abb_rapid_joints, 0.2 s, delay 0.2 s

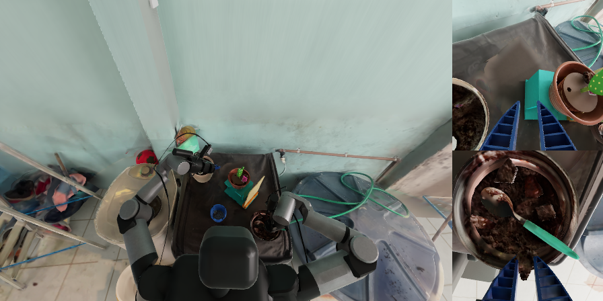R joints -67 -94 46 -133 -102 90 -46, 259 -269 96, 3 -3 -100, 28 -96 4, 18. L joints -87 56 -51 -74 102 59 85, 567 37 224, 41 -65 -64, -60 -72 35, 21. Camera -51 -15 1063, 67 0 -75, 2 -100 1
T_ROB_R: MoveAbsJ [-67.1,-93.6,45.6,-133.5,-102.0,90.4,-45.5], vmax, fine, tool0;
T_ROB_R: g_MoveTo 18.1;
T_ROB_L: MoveAbsJ [-86.8,55.7,-51.0,-73.9,102.3,59.4,84.8], vmax, fine, tool0;
T_ROB_L: g_MoveTo 21.4;

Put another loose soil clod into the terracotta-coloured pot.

T_ROB_R: MoveAbsJ [-67.8,-92.0,45.6,-134.6,-97.5,87.7,-40.1], vmax, fine, tool0;
T_ROB_R: g_MoveTo 11.8;
T_ROB_L: g_MoveTo 21.8;
